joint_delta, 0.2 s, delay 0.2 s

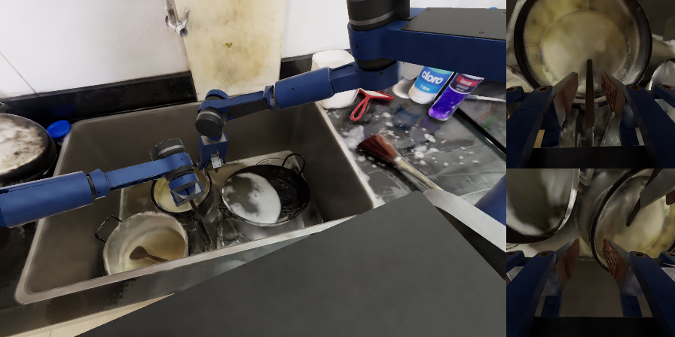R joints -13 89 -48 -92 -53 58, 544 -66 -180, 13 17 -98, -4 98 17, 32. L joints 16 101 -47 127 -63 87, 479 34 -206, 44 6 -90, 15 -99 1, 33. Torso joints 39. Base. Head -21 55. Camera 17 -23 532, 54 -21 -81, -38 -92 -1

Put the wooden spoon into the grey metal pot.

R500500500500500500501 L520535577502529533502
